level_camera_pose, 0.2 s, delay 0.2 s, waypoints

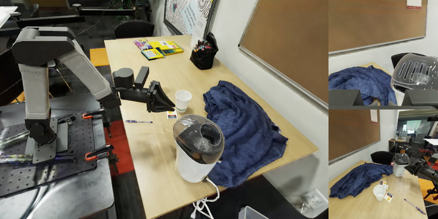R 62 437 438, 98 -4 -19, -19 7 -98, 19. Camera 662, 5 72 70, 100 -7 0
R516609360598496481481507402019

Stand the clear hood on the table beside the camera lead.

R519614356596494474474506404019
